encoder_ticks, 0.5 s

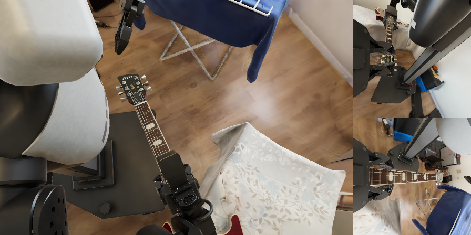R joints -3 -72 22 -145 -8 35 70, 229 -154 28, -17 47 -86, 95 30 -2, 51. L joints 103 87 74 -107 -7 -81 -39, 113 235 91, -44 -71 -54, -31 69 -65, 24. Camera 241 -220 749, 4 30 -95, 99 -13 0
2011,1230,2296,397,1959,2448,2846,51,3215,3038,2889,830,1973,1131,1606,24

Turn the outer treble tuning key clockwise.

1937,1291,2337,424,1992,2505,2872,10,3214,3038,2889,830,1973,1131,1606,24
